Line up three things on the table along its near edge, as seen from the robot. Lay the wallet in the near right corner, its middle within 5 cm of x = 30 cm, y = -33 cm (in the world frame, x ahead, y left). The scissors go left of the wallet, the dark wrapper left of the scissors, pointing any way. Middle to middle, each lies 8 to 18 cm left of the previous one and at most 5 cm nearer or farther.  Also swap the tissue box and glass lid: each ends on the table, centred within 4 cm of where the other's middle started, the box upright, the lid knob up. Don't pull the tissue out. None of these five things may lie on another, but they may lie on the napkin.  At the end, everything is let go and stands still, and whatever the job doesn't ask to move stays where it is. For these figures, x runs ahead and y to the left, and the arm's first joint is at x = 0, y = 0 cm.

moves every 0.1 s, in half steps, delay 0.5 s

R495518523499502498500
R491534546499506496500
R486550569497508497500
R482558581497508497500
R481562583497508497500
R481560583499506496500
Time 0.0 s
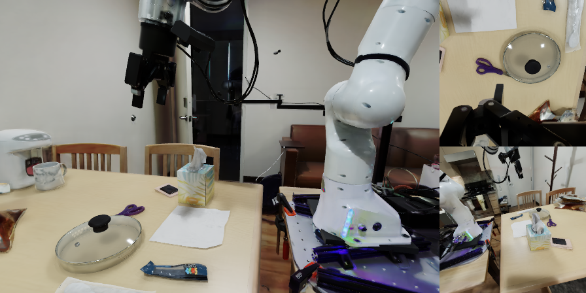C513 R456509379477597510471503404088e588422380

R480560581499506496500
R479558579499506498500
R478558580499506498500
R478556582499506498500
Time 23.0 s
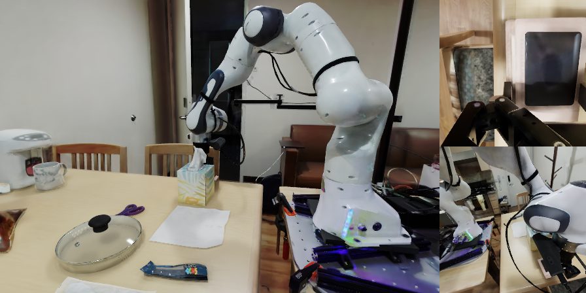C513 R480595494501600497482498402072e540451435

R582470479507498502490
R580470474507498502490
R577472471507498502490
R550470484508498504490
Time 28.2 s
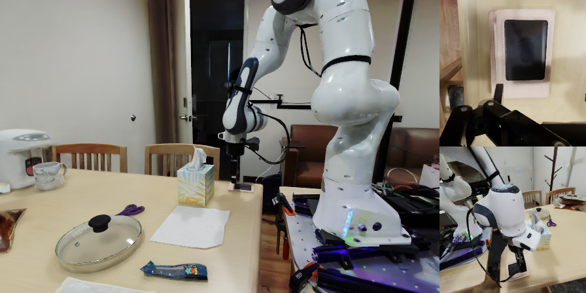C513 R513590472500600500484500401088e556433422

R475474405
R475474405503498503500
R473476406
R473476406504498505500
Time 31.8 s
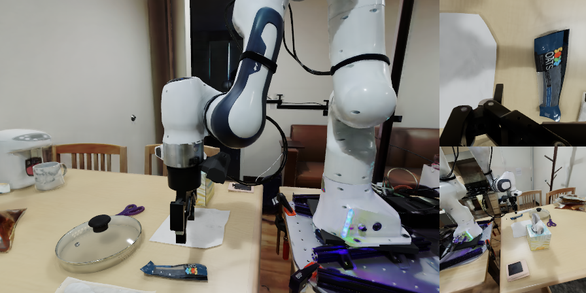C513 R477581366500600499491499400088e549428388

R499498490
R497498492
R497496492
R498496494
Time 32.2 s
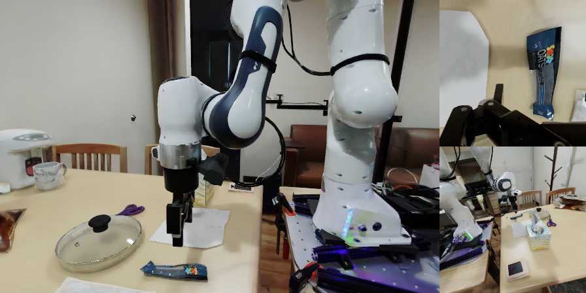C513 R476581363500600499491499400088e548428387

R499498496
hold
hold
R499500504
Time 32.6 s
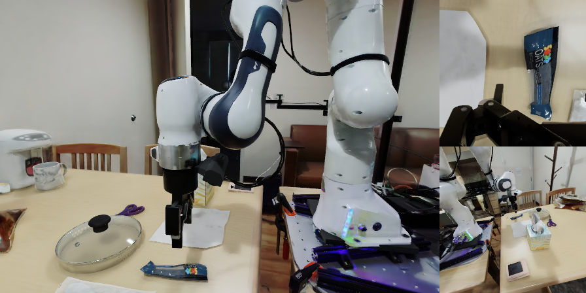C513 R476580362500600499491499400088e548428387

hold
hold
hold
hold
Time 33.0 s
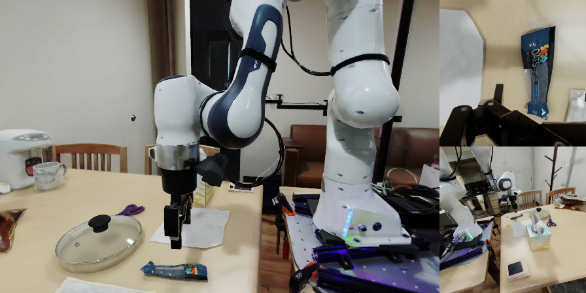C513 R476580362500600500491500400088e548428387

R491524493500496500486
R480550486500494500486
R478570485500494500489
R477580483
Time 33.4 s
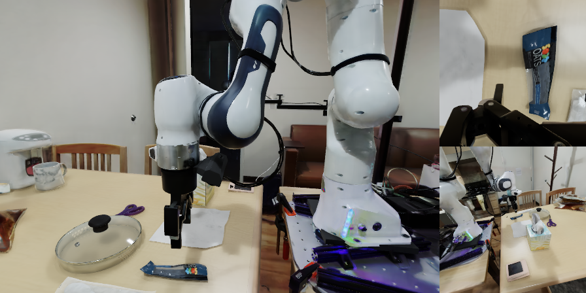C513 R476580362500600500491500400088e547428387

R481578481496496501500
R484558485
R486546486495500504500
R487536488495500504500
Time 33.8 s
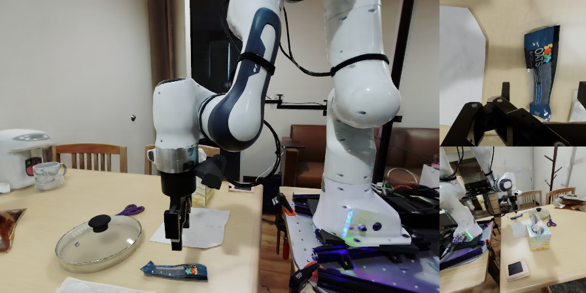C513 R475584362501600502494502400074e543430387

R490530491495500504500
R490528491495500504500
R492526490495500504500
R492526490496502506500
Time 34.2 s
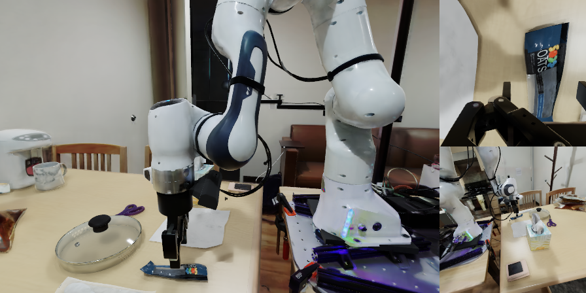C513 R474593361502600502496502400074e534435388

R494524489496502506500
R494524489
R494518489
R494512489
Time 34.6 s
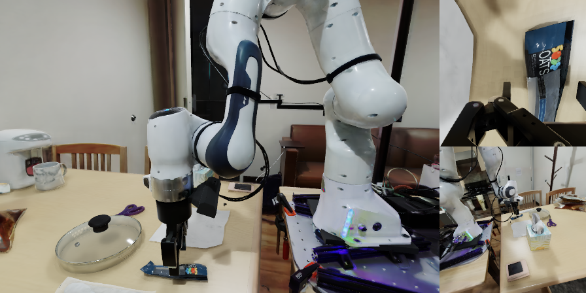C513 R473597361502600502496502400074e531438388

R492506490
R494504489
R494502489
R495502491
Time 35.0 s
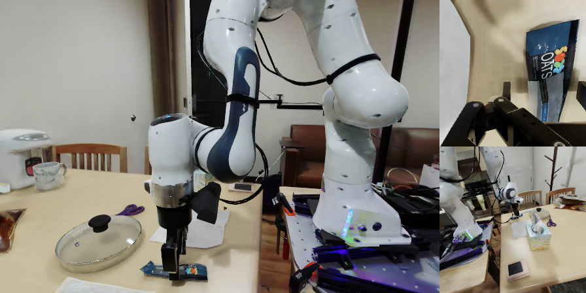C513 R473600361501600502495502400074e529440387

R497504492
R501504496
hold
hold
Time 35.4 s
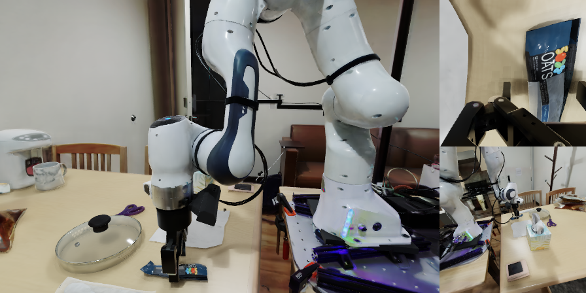C513 R473600361501600502495502400074e528440387

hold
hold
hold
hold
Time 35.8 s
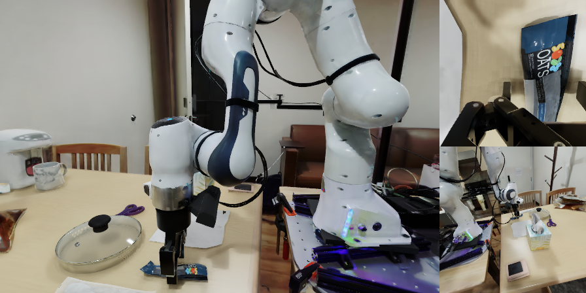C513 R472601360500600500495500400074e527441387

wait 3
R503496501502500499460
R503496501502500499460
R501496502500500500460
R501496502500500500460
R501496504500500500460
R501496504500500500460
